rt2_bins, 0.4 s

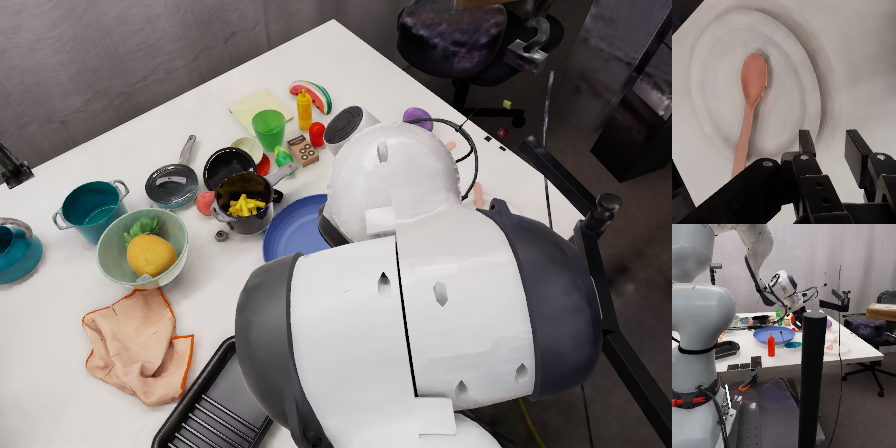R 433 -457 78, -27 -46 -85, 42 74 -53, 26. Camera 142 11 857, 43 -34 -83, -63 -78 -1

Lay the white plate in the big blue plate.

0 118 108 97 128 128 128 178
